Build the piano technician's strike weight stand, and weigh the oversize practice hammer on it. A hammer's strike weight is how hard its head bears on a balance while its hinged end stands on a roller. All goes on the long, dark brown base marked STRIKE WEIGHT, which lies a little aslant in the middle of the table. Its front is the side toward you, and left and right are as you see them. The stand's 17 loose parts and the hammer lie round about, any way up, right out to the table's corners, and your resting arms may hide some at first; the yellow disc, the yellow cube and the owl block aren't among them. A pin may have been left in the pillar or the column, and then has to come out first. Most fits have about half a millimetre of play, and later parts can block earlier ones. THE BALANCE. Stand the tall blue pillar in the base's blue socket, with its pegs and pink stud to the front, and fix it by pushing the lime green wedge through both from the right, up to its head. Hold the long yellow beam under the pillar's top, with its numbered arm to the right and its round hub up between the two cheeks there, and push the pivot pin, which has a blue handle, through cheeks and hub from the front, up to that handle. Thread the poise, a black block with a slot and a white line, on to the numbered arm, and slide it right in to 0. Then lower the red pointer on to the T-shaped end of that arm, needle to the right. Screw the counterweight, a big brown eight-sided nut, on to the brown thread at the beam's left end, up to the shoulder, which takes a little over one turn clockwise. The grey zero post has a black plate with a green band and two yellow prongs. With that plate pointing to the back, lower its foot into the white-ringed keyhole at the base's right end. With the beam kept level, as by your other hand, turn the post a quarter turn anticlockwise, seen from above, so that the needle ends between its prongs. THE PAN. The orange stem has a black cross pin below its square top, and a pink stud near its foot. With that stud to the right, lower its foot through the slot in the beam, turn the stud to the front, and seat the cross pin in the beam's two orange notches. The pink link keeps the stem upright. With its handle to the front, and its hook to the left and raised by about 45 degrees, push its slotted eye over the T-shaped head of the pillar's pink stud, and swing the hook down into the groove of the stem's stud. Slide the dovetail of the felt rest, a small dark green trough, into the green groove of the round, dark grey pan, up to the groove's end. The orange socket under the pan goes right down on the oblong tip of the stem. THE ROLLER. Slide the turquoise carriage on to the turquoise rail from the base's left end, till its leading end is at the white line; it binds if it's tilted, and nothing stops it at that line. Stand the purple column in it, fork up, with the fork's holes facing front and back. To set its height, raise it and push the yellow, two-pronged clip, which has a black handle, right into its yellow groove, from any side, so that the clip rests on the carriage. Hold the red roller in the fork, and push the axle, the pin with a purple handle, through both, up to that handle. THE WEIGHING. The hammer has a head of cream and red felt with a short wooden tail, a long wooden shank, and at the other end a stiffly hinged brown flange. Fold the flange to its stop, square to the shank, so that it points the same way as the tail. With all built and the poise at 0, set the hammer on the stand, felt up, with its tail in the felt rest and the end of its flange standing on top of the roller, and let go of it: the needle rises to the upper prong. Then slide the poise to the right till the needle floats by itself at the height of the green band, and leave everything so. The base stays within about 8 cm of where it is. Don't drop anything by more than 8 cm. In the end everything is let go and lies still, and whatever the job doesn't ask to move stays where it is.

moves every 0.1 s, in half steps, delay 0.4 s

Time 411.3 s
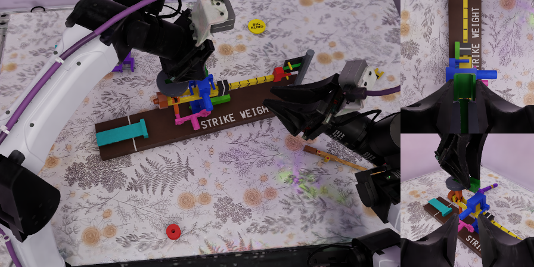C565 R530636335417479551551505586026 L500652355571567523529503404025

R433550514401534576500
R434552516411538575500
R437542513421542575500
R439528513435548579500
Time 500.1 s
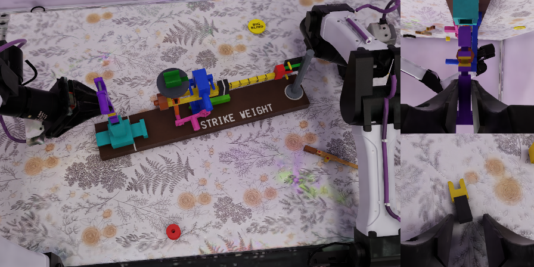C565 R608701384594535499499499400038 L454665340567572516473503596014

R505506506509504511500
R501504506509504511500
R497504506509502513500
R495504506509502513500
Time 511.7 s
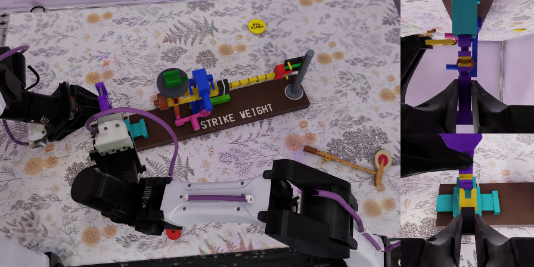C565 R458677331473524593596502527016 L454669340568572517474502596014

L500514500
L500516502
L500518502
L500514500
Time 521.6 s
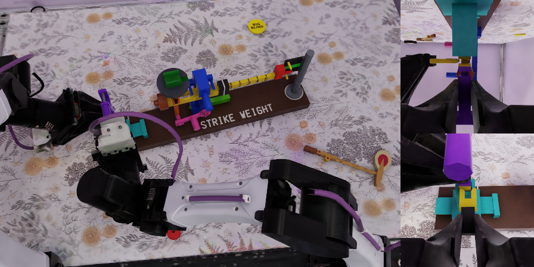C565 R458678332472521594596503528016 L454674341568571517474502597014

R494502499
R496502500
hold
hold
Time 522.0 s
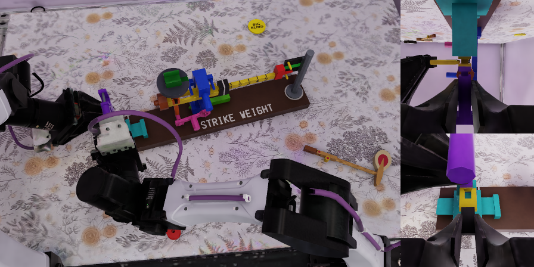C565 R458677332471521593596503529016 L454674341568571517474502597014

hold
hold
hold
hold
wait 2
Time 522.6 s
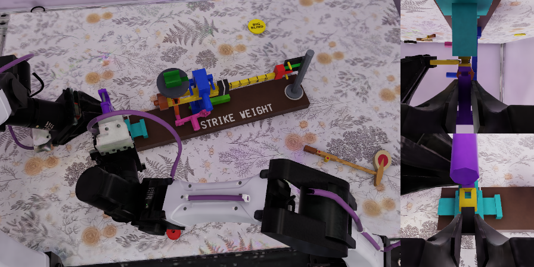C565 R457677332471521593596503529016 L454674341568571517474502597014

hold
R500500496
R501498494
R503498494
R502500496
R502502498
hold
R502504500
R502506500
R502506502
R502508502
R502506504
R501506506
R501504508
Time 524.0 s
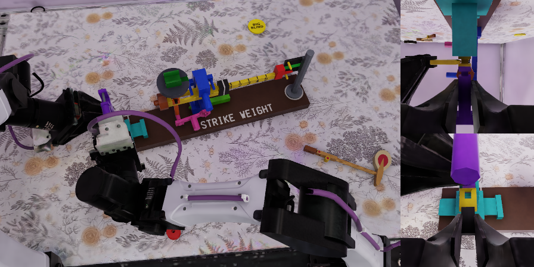C565 R457678332471521593596504529016 L454674341568571517474502597014

R503502510
R503502510
R503502510
R503502510
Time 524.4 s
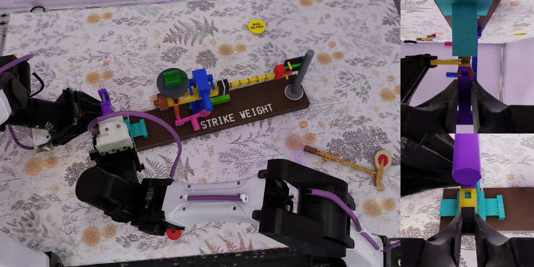C565 R456678332471520593596505529016 L454674341568571517474502597014

R503502510
R503502510
R503502510
R503502510
R501502508
R501502508
R501502508
R501502508
R501502508
R501502506
R501502506
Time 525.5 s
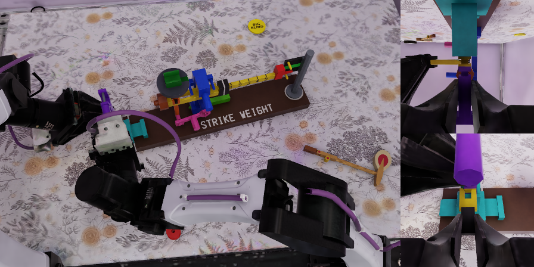C565 R456678332470521593596504529016 L454674341568571517474502596014

R501502508
R501502508
R501502506
R499500508
R497500508
R497500508
R499500508
R497500508
R499500508
R499500506
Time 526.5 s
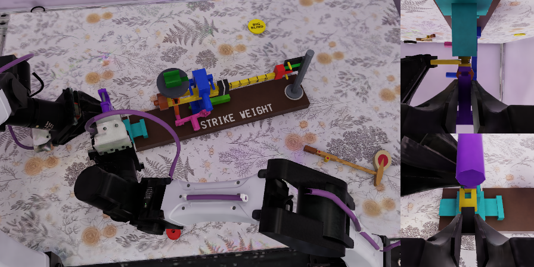C565 R456678332471521593595503530016 L454674341568571517474502596014

R499500506
R499500508
R499500508
R499500508
R499500506
R499500508
R499500508
R499500508
R501502508502500500490
R503502508504502498490
R501500508
R499498506
R499500508501504508490
R499502508499504514490
R501502508499504512490
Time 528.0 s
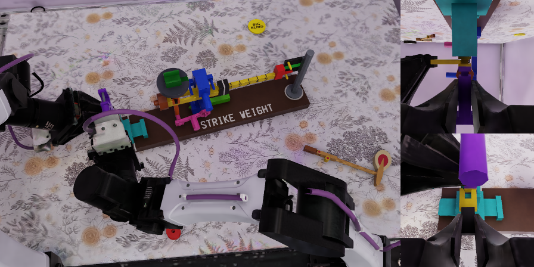C565 R456678332470521593595501530016 L454674341568571517474502596014

R501504508499504510490
R501502508501504508490
R501500508501504508490
R501502508501504508490
R501502508501504508490
R501502508501504508490
R501500508501504508490
R501500506501502508490
R501502508501502508490
R501502508501504508490
R501500506501504508490
R501502506501504508490
R501502508501502508490
R501502506501502508490
R501500508501504508490
R501502506499504508490
R502502496499502506490
R501502488
R501502484500500504490
R504502480
R506502474499502506490
R509502471499502508490
R509502471499502508490
R511504471499502506490
R510504477
R510502481
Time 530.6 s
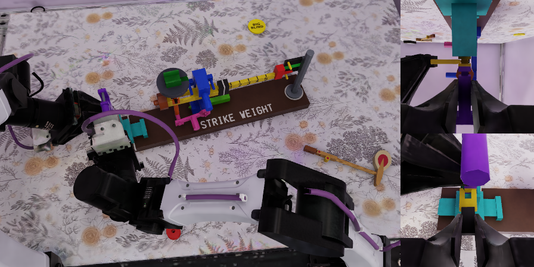C565 R456678332470521593595500530016 L454674341568571517474502596014

R510502481
R510502479
R510502479
R510502479
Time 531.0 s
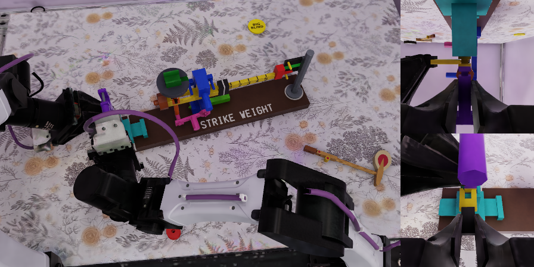C565 R456678332471521593596502530016 L454674341568571517474502596014

R510502481
R510500483
R511500487
R511498491
R507498493
R505496494
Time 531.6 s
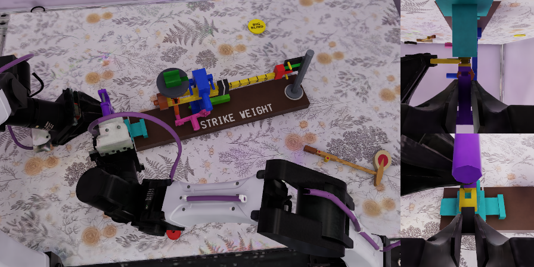C565 R456678332470520593595505529016 L454675340568572517474502597014

R502496498
R502496500
R500494502
R498494502
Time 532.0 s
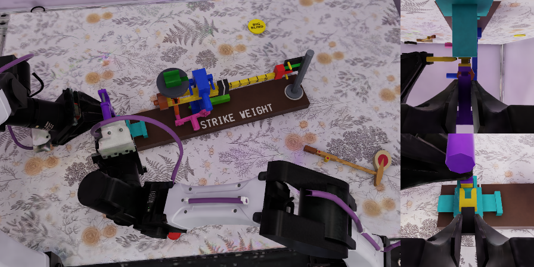C565 R458679331471521593596504529016 L454675340568572517474502597014

R498496502
R498496502
hold
hold
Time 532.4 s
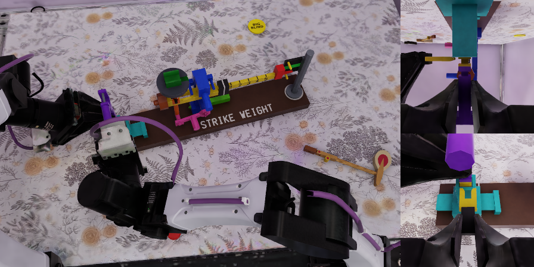C565 R458679330471521594596503529016 L454675340568572517474502597014

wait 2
R496498504
R494498503500500502490
R494496503
R494498503
R494498501
R492498501
R492498501
R494496501
R494498501
R494502499
R496504500
R498506500
R498508500
R498508500
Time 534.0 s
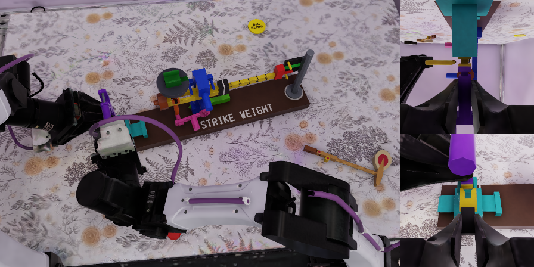C565 R457678330471520594596504529016 L454675340568572517474502597014

R498508498
R498508500
R498510502
R500510504
R498510502
R498510500
R498510500
R498510502
R498510500
R498510500
R498508500
R498506500
R498504500
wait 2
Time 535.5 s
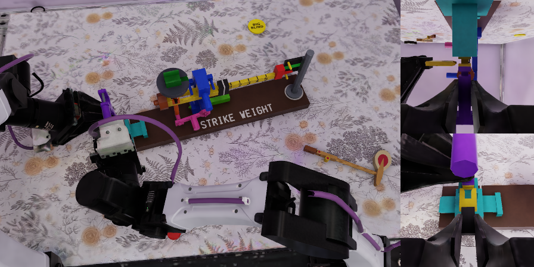C565 R457678331471520594596504529016 L454674340568572517474502597014

hold
R500500504
R499498506
R499498508
R501498508
R501498510
R501498514
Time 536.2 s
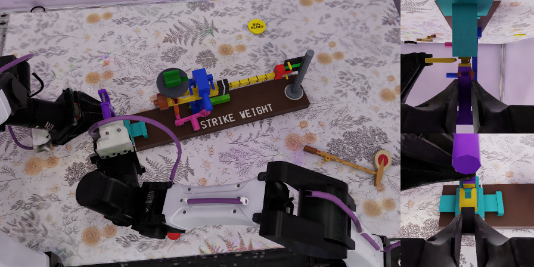C565 R457678330471520593596504529016 L454674340568572517474502597014

R501496512
R503496512
R503496508
R503496508
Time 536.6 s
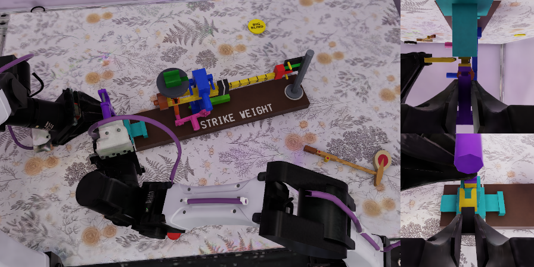C565 R456678330470521593595504530016 L454674340568572517474502597014

R503496508
R503496508
R503496508
R501496506
R501496506
R502496504
R502496504
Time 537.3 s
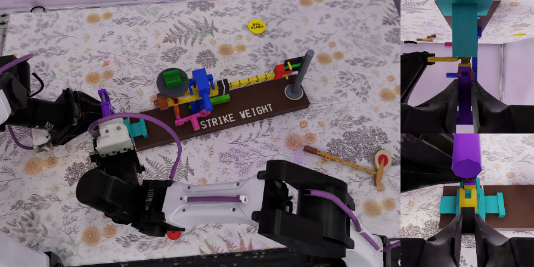C565 R456679331470521593595504530016 L454674340568571517474502597014

R502498504
R502498504
R502498504
R502498504
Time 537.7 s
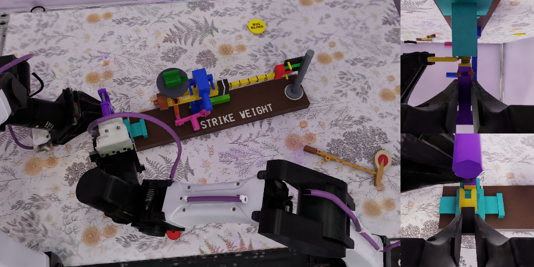C565 R457678331470521593595504530016 L454674341568571517474502597014

R502498504
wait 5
R500498498
R501498494
R501498494
R501498492
R501498490
R501498488502500498490
R503498488
R503498488
R503498488
R503498488
R501498488
R501498488
R503498490
R503498490
R503498490
R503500492
R503504494
R503504494
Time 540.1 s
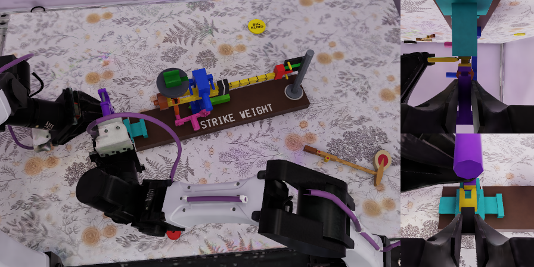C565 R457678331470520593595503530016 L454674341568571517474502596014

R503504494
R503504494
R502502496
hold
hold
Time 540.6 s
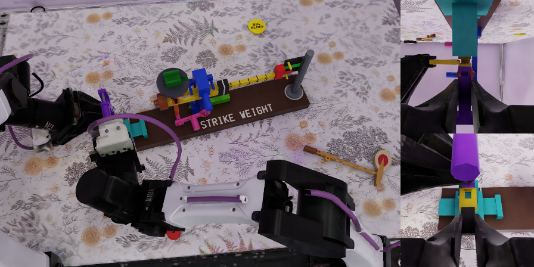C565 R457678332471519594596503529016 L454674341568571517474502596014

hold
R502498504
R501498506
R501498508
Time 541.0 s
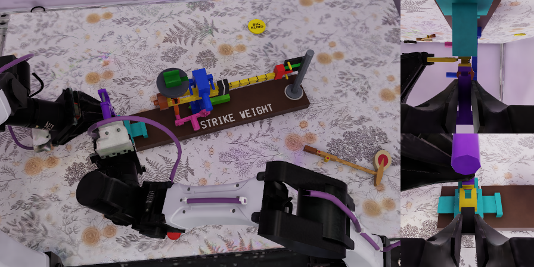C565 R457678331471520594596503529016 L454674341568571517474502596014

R499496508498500500490
R497496508
R497494508
R495494508
R495494508
R495494508
R495494508
R495494508
R495492508
R495494508
R495494508
R495494506
R494494501
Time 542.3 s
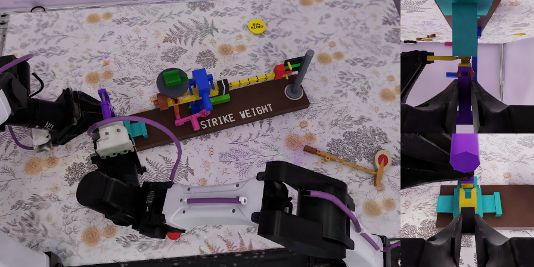C565 R457679331472520594596502529016 L454674341568571517474502596014

R494494501
R496496502
R496496502
R496496502
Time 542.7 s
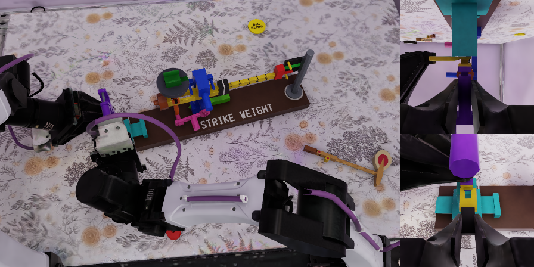C565 R457678332472521594596501529016 L454674341568571517474502596014

R496496502
R496496502
R496496502
R496496502
R498496502
R498496500
R498496500
R498496500
R498496498
R497496494
R497498492
R497498490
R497498490
R497498488
R497498488
R497498488
R497498488
R497498488
R499498488
R501498492
R501498494
R504502496
R508506497
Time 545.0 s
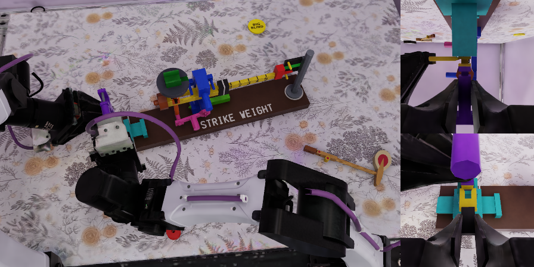C565 R457678332471521593596502529016 L454674341568571517474502596014

R508506499
R508506499
R510506499
R508506499
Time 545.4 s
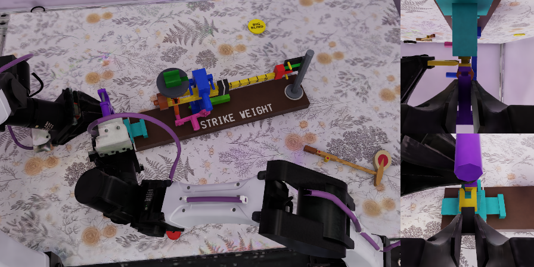C565 R456677331470520593596505529016 L454674341568571517474502596014

R508506499
R506506501
R504504500
hold
hold
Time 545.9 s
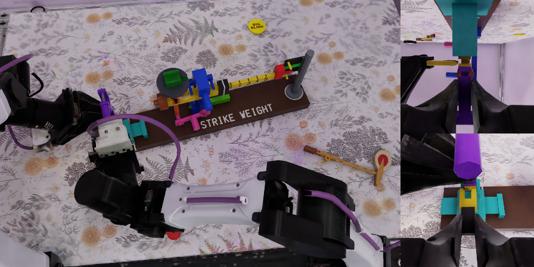C565 R456678331471520594596504529016 L454674341568571517474502596014

hold
hold
R502500504
R501500508
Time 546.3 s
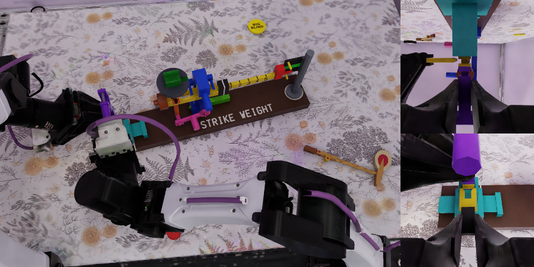C565 R457678331472521594596503528016 L454674341568571517474502596014

R501500510
R501500510
R497500508
R497500510
R497498508
R497500508
R497498508
R497500508
R497500508
R497500508
R497500508
R495500506
R494500503
R492500499
R494500497
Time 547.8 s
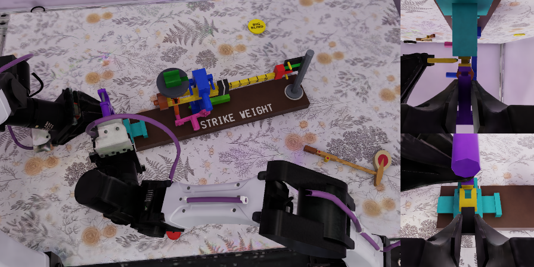C565 R457678331472521594596502528016 L454674341568571517474502596014

R494500497
hold
hold
hold
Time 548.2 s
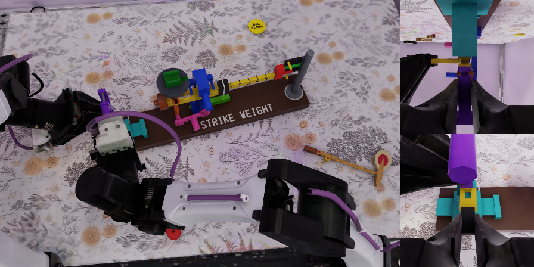C565 R457678332472521594596502529016 L454674341568571517474502596014

R498498496
R497498490
R497498492
R499500492
R500502496
R498502498
R498504498
R498506498
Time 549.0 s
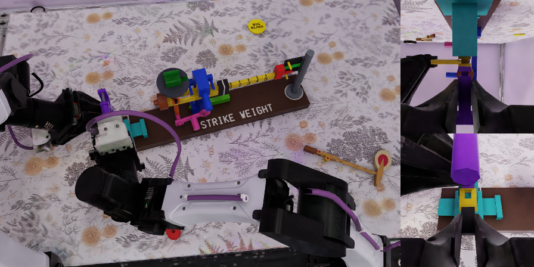C565 R457678332471521593596503529016 L454674341568571517474502596014

R498506500
R498508500
R498506502
R498506504
R495504508
R495502510
R497502510
R497502508
R497502508
R497502508
R499502508
R499502508
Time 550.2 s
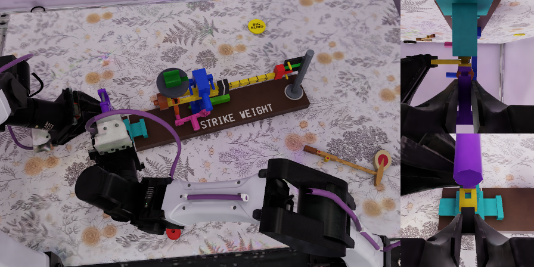C565 R456678332470521593595503530016 L454674341568571517474502596014

R499502508
R499502506
R500502504
hold
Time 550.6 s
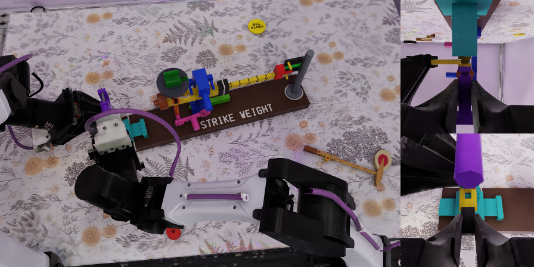C565 R456678332470521593595502530016 L454674341568571517474502596014

hold
hold
hold
R498500504
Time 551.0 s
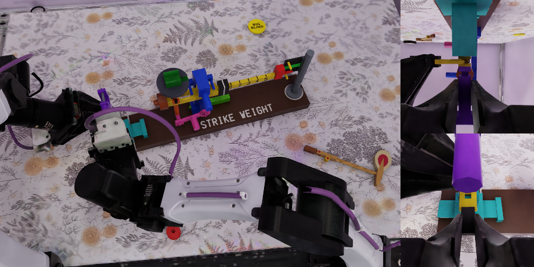C565 R456678333471521593596502530016 L454674341568571517474502596014

R495502508
R495500512
R495500514
R495500512
